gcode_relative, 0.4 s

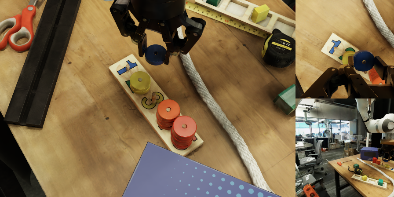R 676 -96 91, 2 1 -100, -47 88 0, 36. Camera 911 149 571, -31 -35 -88, -75 66 0

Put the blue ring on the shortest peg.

G91 G1 X16.4 Y-24.6 Z-12.7 A-0.2 B-0.2 C13.9 S0.0
